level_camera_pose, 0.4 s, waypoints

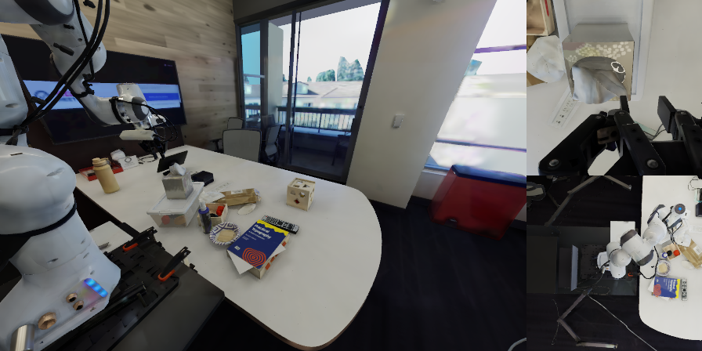R -550 296 851, 0 98 22, -100 0 1, 36. Camera 655, 0 44 90, 100 1 0
R362574463500598522400500501036

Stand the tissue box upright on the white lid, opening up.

R363574463500598521400500501036
